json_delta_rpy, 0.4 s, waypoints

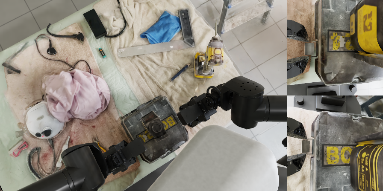R 206 -159 44, 1 35 -94, 100 -2 1, 34. L 208 88 43, 1 -34 -94, -100 1 -1, 34. Camera 196 35 1076, 16 -10 -98, -52 -86 0

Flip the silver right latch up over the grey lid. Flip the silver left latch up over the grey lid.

{"right": {"position": {"x": 1.4, "y": 4.6, "z": 4.1}, "rotation": {"roll": -6.0, "pitch": -0.1, "yaw": 0.1}, "grip": 0.53}, "left": {"position": {"x": 2.1, "y": -3.4, "z": 3.7}, "rotation": {"roll": 5.9, "pitch": 0.0, "yaw": -0.3}, "grip": 0.53}}
